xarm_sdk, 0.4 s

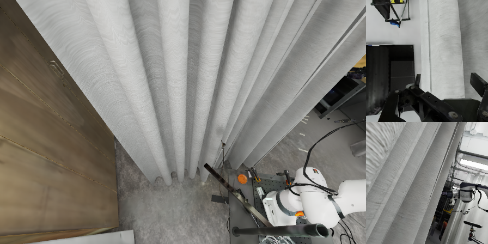R 695 -282 564, 75 50 -43, -54 84 2, 87. Camera -182 588 1143, 55 7 -83, 13 -99 0
arm.set_servo_cartesian([694.8, -281.9, 564.2, 177.6, 64.5, -149.4])
arm.set_gripper_position(845)

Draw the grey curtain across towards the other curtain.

arm.set_servo_cartesian([688.9, -273.1, 575.2, 180.3, 64.8, -146.4])
arm.set_gripper_position(850)
